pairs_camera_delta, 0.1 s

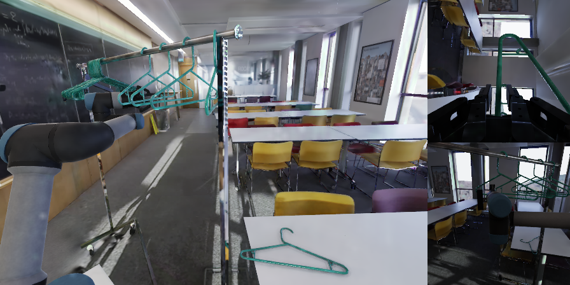R -296 -222 1050, 91 -13 39, -3 -97 -26, 23. Camera 723, -3 -96 -28

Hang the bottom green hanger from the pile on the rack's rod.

position x=-7 y=+0 z=+1 grip=+1
